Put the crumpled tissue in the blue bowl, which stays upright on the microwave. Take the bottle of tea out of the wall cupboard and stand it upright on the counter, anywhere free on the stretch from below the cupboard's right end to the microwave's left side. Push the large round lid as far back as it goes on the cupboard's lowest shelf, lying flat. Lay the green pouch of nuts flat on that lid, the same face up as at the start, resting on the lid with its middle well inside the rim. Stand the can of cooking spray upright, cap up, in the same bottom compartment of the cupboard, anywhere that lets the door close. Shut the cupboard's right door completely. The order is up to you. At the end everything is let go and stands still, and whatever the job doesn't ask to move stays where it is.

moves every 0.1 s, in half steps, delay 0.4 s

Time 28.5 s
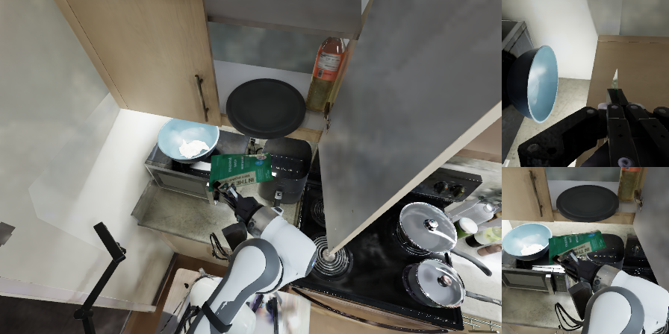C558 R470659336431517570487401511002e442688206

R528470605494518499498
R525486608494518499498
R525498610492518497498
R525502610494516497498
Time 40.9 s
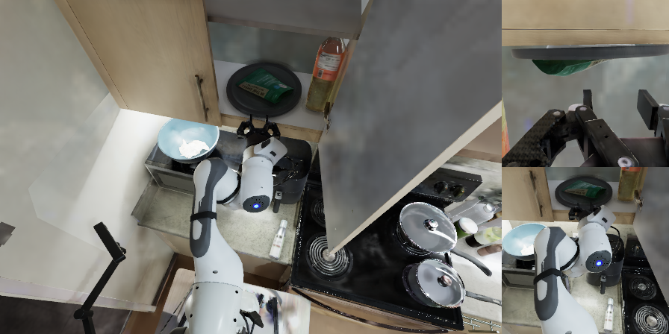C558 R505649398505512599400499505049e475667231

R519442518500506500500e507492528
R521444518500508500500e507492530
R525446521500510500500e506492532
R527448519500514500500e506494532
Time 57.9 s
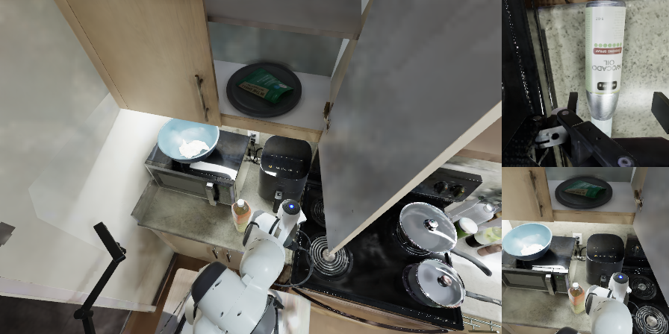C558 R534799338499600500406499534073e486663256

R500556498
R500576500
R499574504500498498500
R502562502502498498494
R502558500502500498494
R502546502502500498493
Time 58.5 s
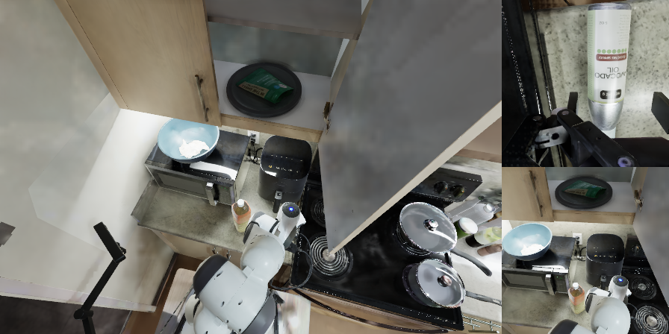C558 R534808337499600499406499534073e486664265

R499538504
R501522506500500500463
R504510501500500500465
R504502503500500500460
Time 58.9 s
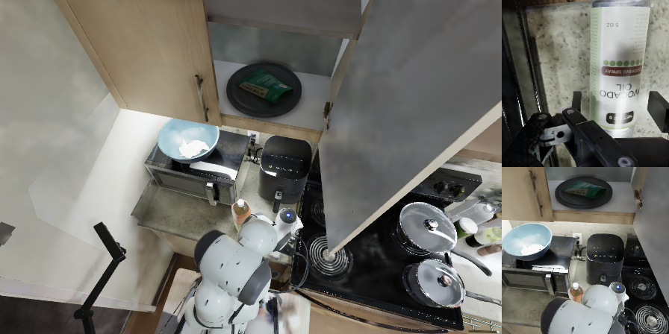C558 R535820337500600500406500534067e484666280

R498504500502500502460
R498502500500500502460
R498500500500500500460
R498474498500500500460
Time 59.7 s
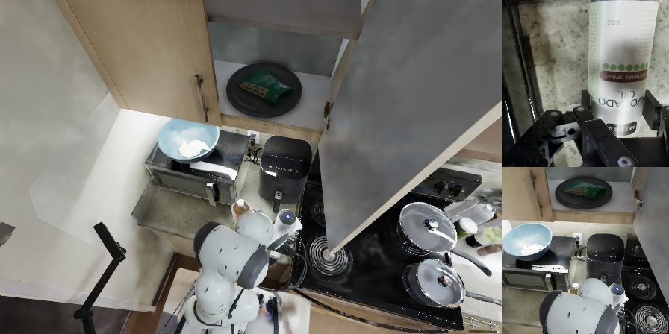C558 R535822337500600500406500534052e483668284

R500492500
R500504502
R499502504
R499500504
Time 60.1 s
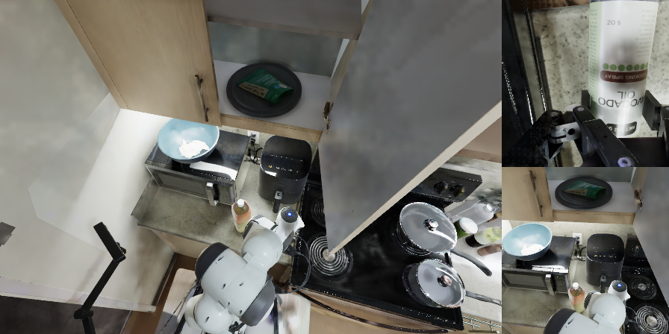C558 R534810336499600501406499534052e487664268

hold
hold
hold
hold
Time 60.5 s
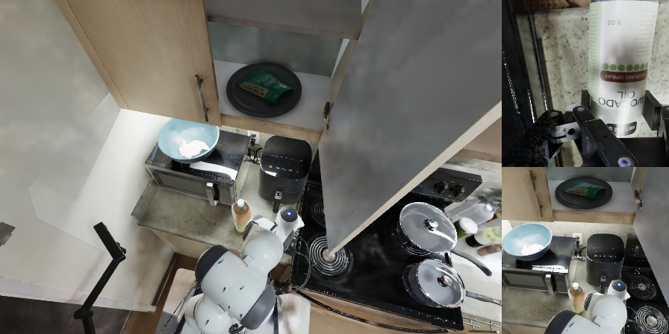C558 R534810336500600500406500534052e487664266

hold
R498466510507500497490
R496432520513498494490
R496390524521498494490
R494380519521498494490
R493374525524498490490
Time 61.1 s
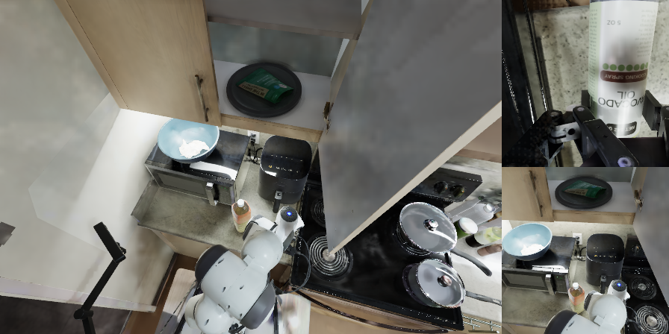C558 R534809337501600502406500534052e487664261

R491378527522498490490
R493378527524498490490
R495378528524498492490
R495376528524498492490
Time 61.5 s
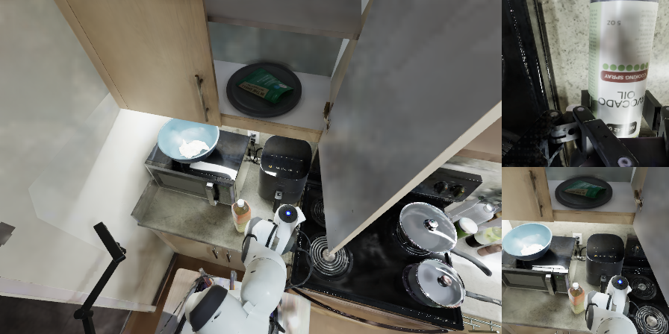C558 R534788343505598517405499532052e486666240

R495378526524498492490
R495376528524500490490
R495376528526500490490
R495376528528500491490
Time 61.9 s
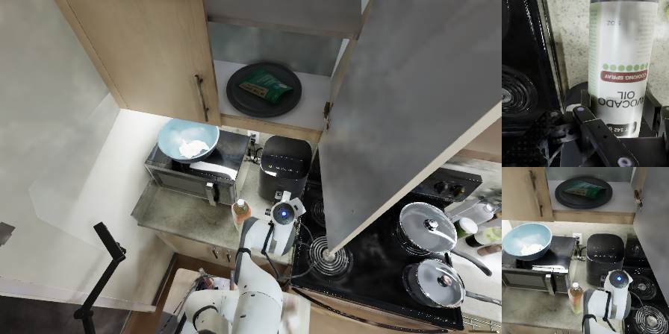C558 R532761350510593536404499530052e483672221

R497376526528500491490
R497376526530502489490
R497374528530502489490
R497376526533502488490
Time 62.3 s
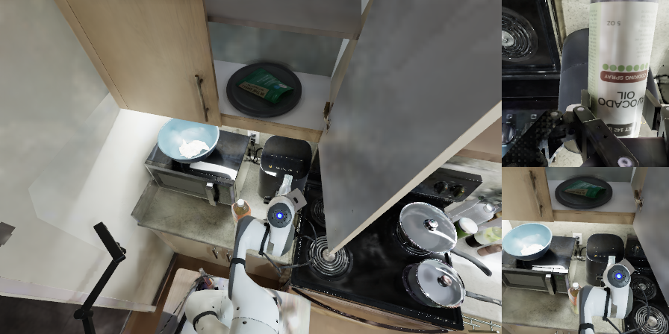C558 R531734357516583553404500529052e481678210

R500376524533504488490
R502374525535504488490
R502374525535504488490
R504374525535504488490
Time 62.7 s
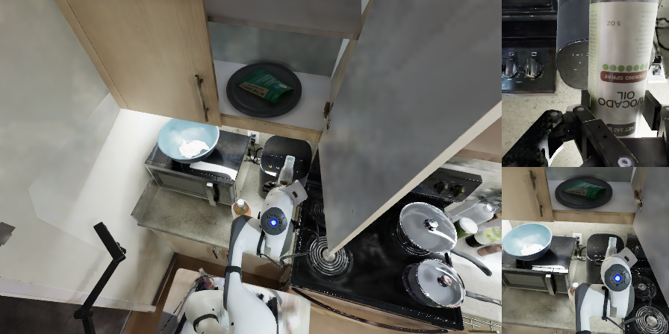C558 R531708363522568571404500529052e481681206

R501374527533504488490
R501374527533504488490
R504372525535504488490
R506376532535504488490
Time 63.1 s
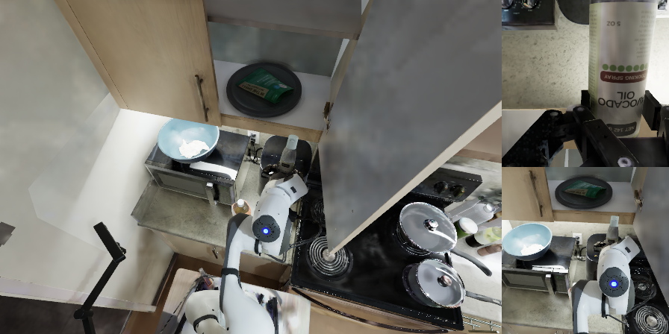C558 R530680368528545585405501531052e480681206

R509382540532506490490
R514410555526504492490
R521434565519504493490
R528466572511502496490
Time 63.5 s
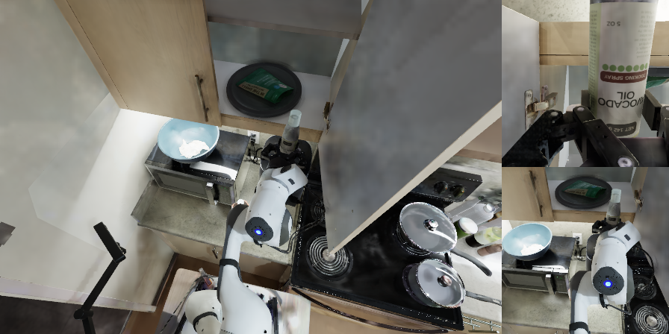C558 R530650374532517593405501533052e478675214

R532476573507502497490
R529490574
R531496575
R531502577
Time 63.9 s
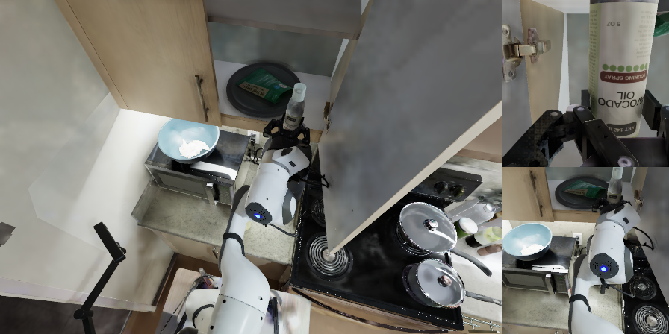C558 R534636387535502594406501535052e477668229

R531500577
R525502555
R518504534
R508510510
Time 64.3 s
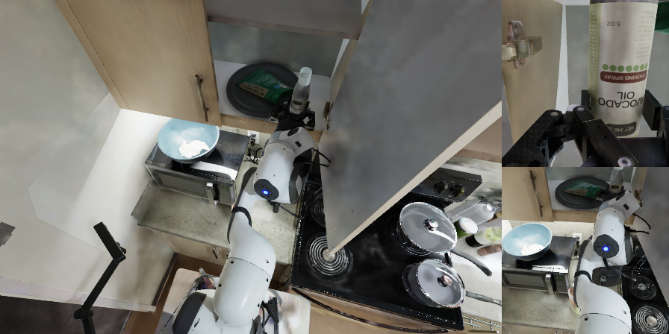C558 R539636402535501594406501535052e480664244

R506512503
R502516500
R502518498
R501508496
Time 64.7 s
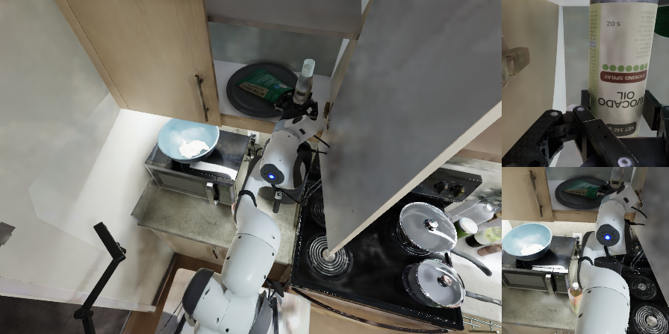C558 R543638412535501594406500535052e483663255

hold
hold
hold
hold
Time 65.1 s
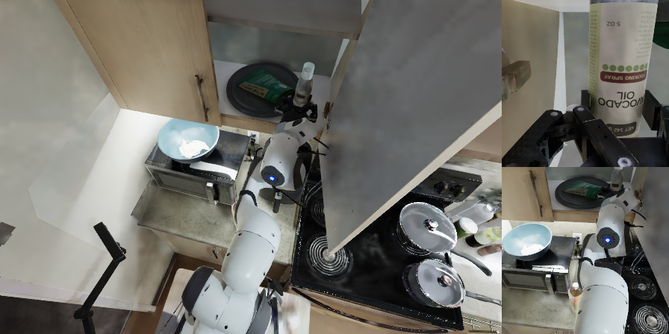C558 R543641413535500594406501535052e483663256

hold
R500502498500500500520
R501502496500500500520
R499502496500500500520
R499500496500500500513
R489498472502500500505
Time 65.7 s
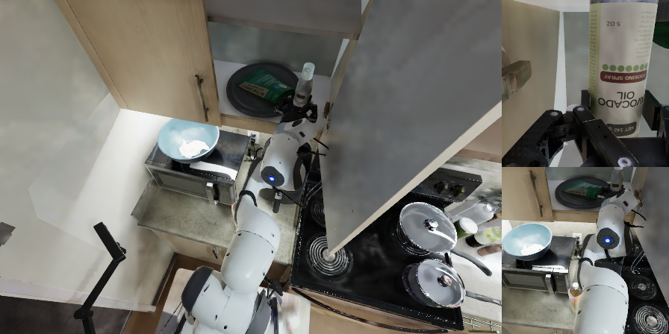C558 R543641412535500594406500535052e482663256

R479500445
R471508424498500502500
R473516426495500505500
R470538421488498520483
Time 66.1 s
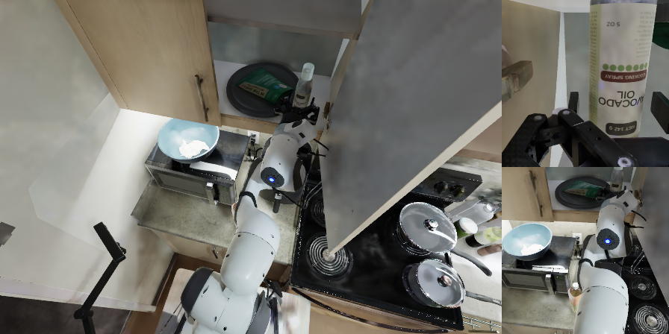C558 R543641411535500594406500535072e482663254

R465558414484498532483
R457576399479498539466
R458578393478498543476
R463578390478498543464
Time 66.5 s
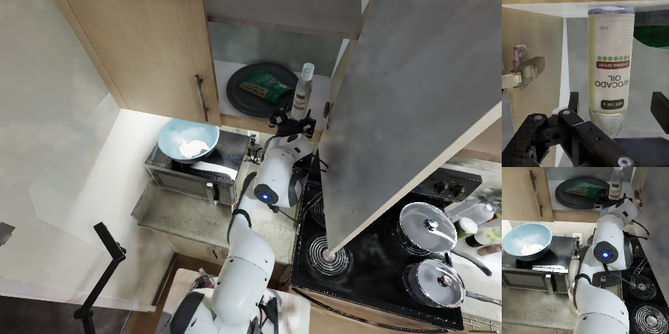C558 R538643397535504594406497535071e478665239

R468570384478498541474
R488558376481500537475
R495548373481500535485
R512530368486502530492
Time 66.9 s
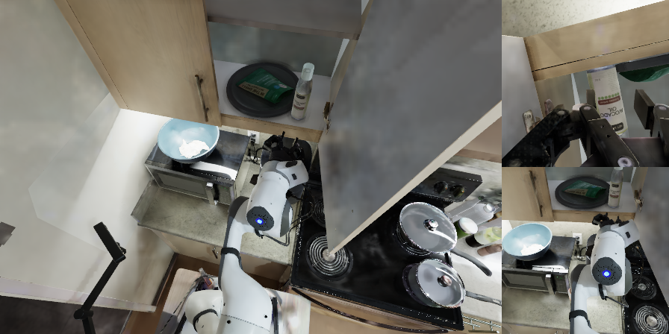C558 R529661373529530591411473537034e479678211

R520520367488502524500
R530512367490504521500
R532508370490504521500
R534504370493504519500
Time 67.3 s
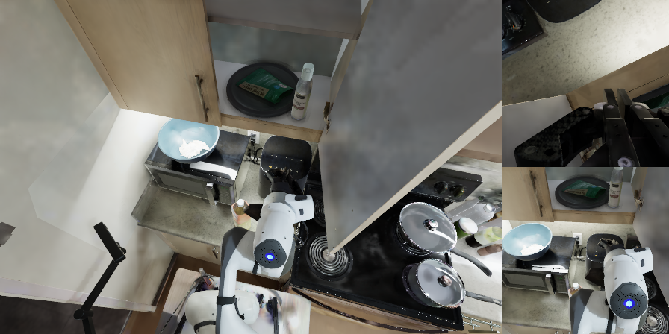C558 R528671346521548585421456544009e480696192

R532506370493502519500
R534506370491502519495
R534506370491502519495
R537504373493502519494e473500501
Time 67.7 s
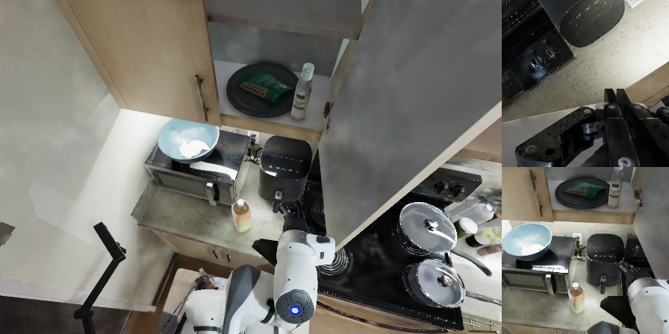C558 R534673321518555582430449550007e476709184

R539506373493502519500e475490504
R567506410494500513500
R590502451497498508500
R605504505
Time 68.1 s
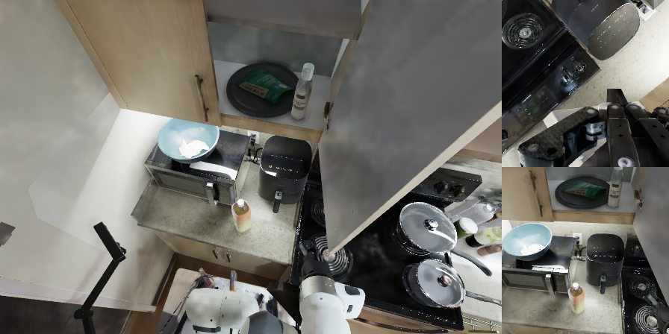C558 R543674289512563577441443556001e472716181

R602504520
R567500545
R538498562
R515498572
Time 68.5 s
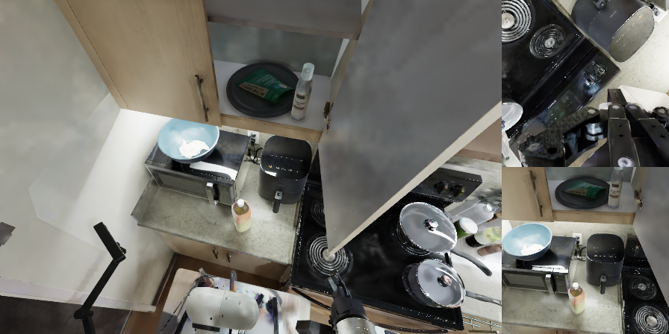C558 R556676275509566575445441559000e472712182

R513500565
R508500536
R504500513
hold
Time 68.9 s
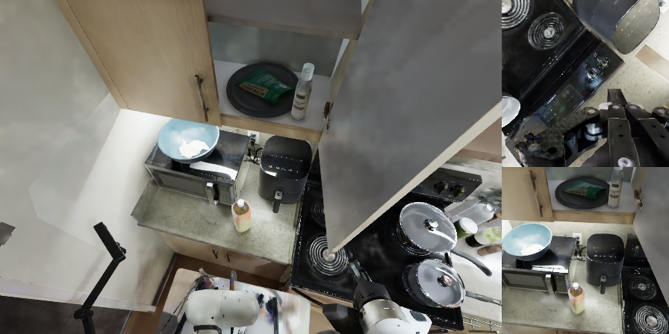C558 R569676285509566575445441559000e483707186

hold
hold
hold
hold
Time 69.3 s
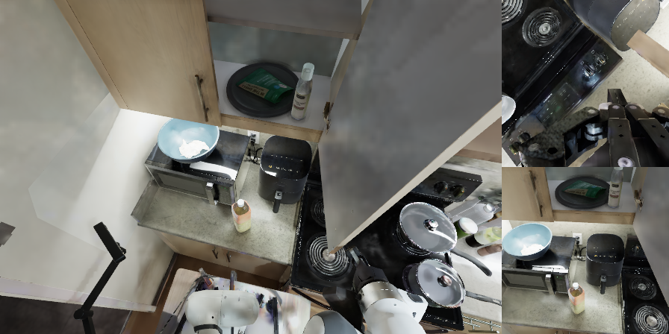C558 R570676291509566575445441559000e485705187

hold
hold
hold
hold
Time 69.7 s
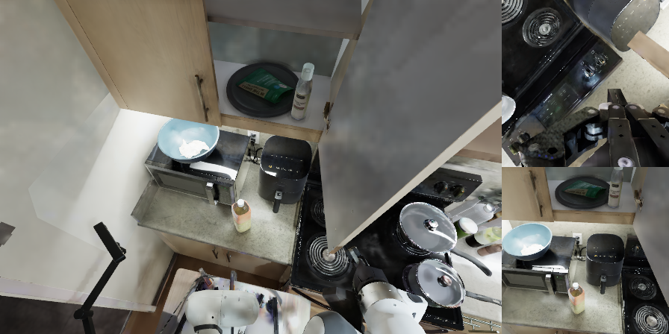C558 R570676291509566575445441559000e484705187

R475498504498500500500
R448498507496500501500
R428500507
R430502506496502499500
R431502510496500501500
R432500514494500501500
R423500519494500501500
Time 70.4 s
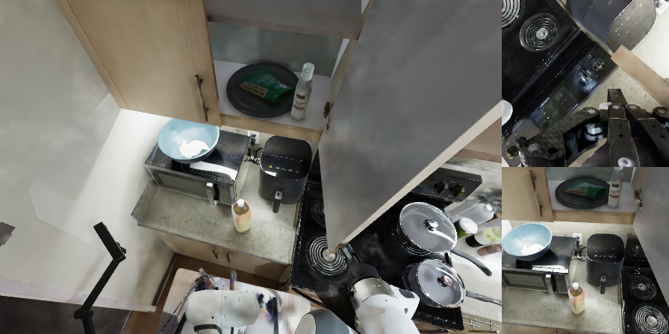C558 R563675293508567574445441559000e483705187

R413502523494502501500
R403504529492502501500
R402502535490502500500
R405502544491502503500
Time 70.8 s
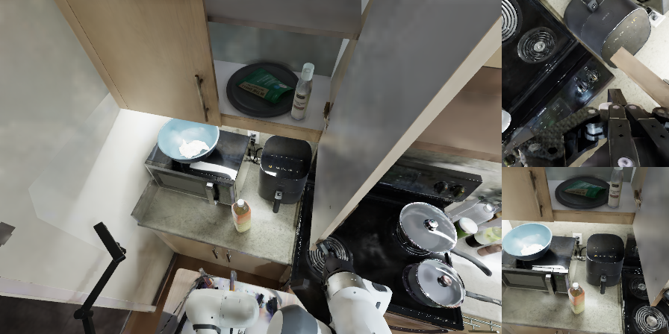C558 R549675295507569572445443561000e476706185

R408502546491502503500
R413502551494500499500
R415500556e493490507
R418502562501500492500e496498501
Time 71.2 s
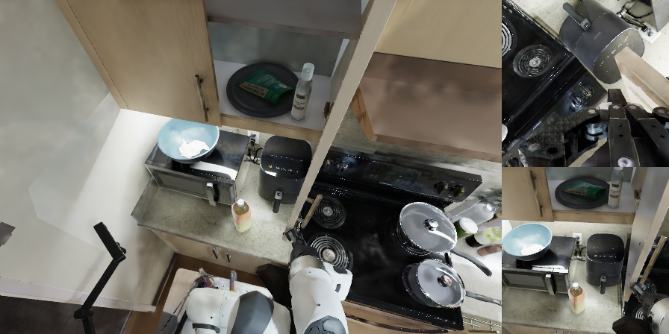C558 R530675301508573567445447564000e470706185

R419502565506498489500
R422504571509496485500
R428504572511494482500
R431504577510492477500
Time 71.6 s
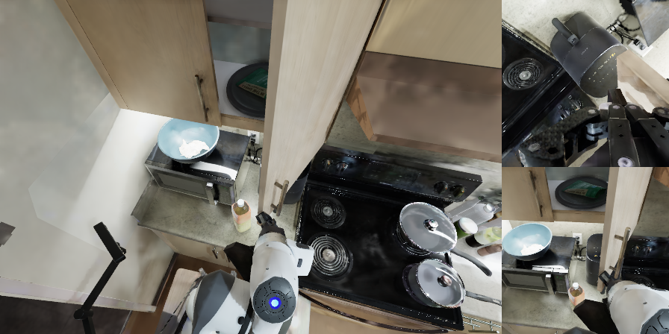C558 R509675314509575565443450566000e467703187

R435504580510492477500
R442504585511490475500
R447502588511490472500
R451502591514488470500
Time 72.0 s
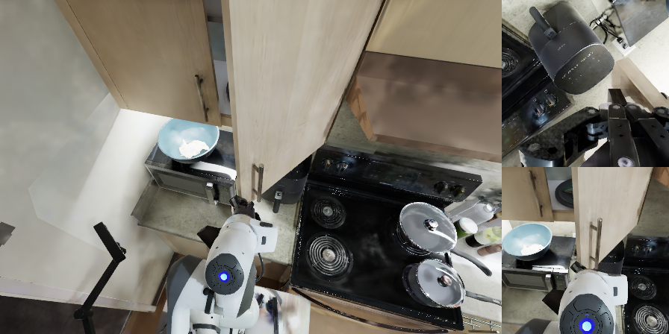C558 R496675327514570570435453560000e466702188

R455502593514488468500
R464504595516488468500
R471504594516490468500e491452541
R479502596518490467500e479450549
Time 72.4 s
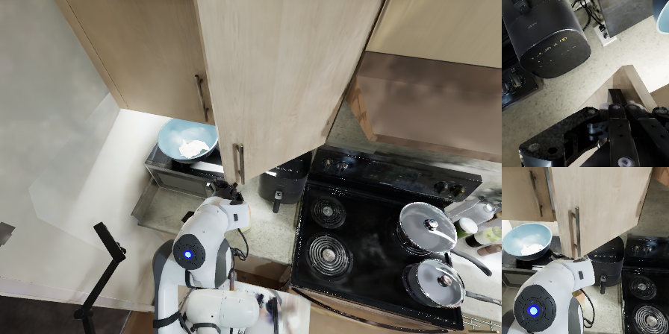C558 R483675345521560577422463550000e465697191

R481502596518490467500
R489502596516492470500
R495502595513496474500
R497498583509496481500
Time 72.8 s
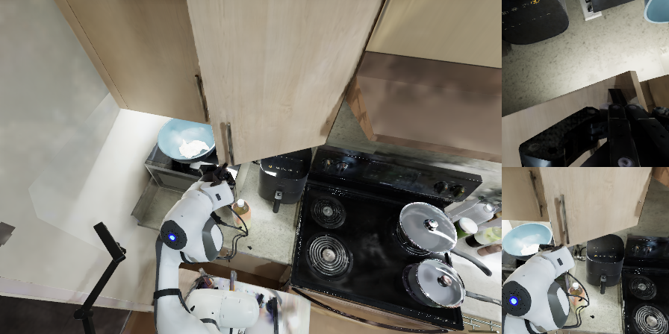C558 R475675367526544586409480537000e462687201

R499498571509498485500
R503498564506500491500
R502500565503500492500
R504500568503500494500
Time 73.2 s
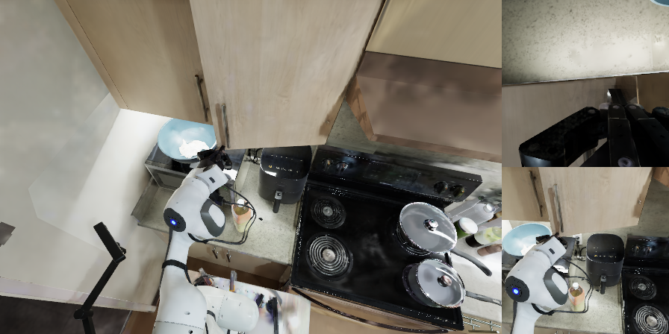C558 R473676386528530591405494531000e454677215

R505500564503500494500
R504502543
R503502529
R501500516
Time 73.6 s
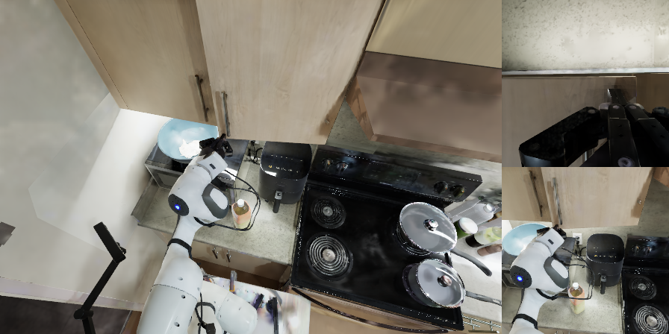C558 R473675399528526592405498530000e448672228

R503502517
R503502519
R505502519
R503502517
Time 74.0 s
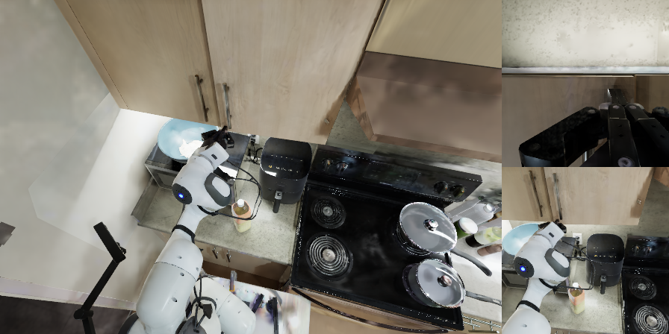C558 R474675406529525592405500530000e446669237

R503502517
R502502511
R501502506
R501502504
